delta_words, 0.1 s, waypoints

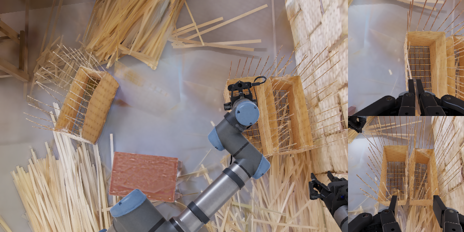R 388 1098 3, -7 79 61, 99 0 12, 49. L 147 1284 304, 1 94 35, 99 -6 12, 4. Camera 1512, -9 98 19, 100 10 0

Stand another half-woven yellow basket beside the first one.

R right 0 tipaway 0 close 1 L down 2 near 1 tipaway 0 close 4
